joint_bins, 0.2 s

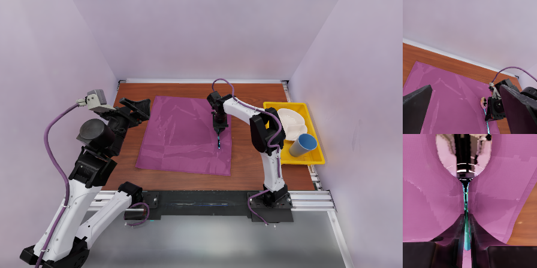R joints 30 125 96 -52 5 29, 363 -89 21, 15 0 -99, 0 -100 0, 5. L joints -23 37 53 -15 -18 -29, 265 233 382, 100 -9 1, -8 -87 49, 87. Camera -110 11 853, 48 -1 -88, 0 -100 0

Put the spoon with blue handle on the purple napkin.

128 126 132 122 127 128 128 128 128 128 128 128 128 253
